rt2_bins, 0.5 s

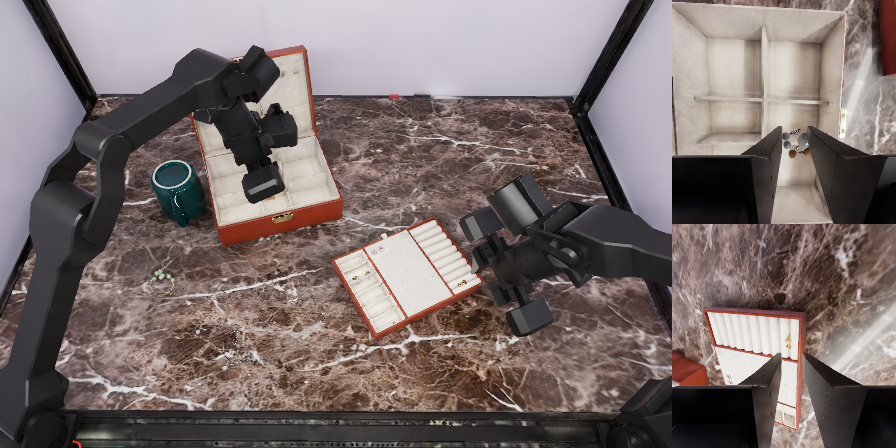R 235 -225 71, 29 23 -93, -84 -41 -37, 19. L 416 126 88, 3 -26 -97, -95 -32 6, 20. Camera -121 0 721, 58 1 -82, 2 -100 0

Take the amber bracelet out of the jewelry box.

0 128 128 128 128 128 128 200 128 129 130 128 128 128 210
